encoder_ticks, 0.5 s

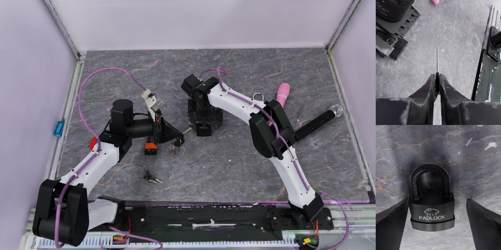R joints 41 135 113 -60 9 41, 350 -2 18, 19 -2 -98, 0 -100 2, 76. L joints -14 70 34 7 57 -5, 248 95 165, 26 -93 -25, -81 -36 47, 5. Camera -160 37 979, 47 3 -88, 0 -100 -3
2516,3586,3331,1363,2148,2511,76,1891,2842,2440,2130,2696,1997,5

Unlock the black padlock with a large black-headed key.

2520,3584,3329,1374,2147,2508,78,1891,2843,2440,2130,2696,1997,0
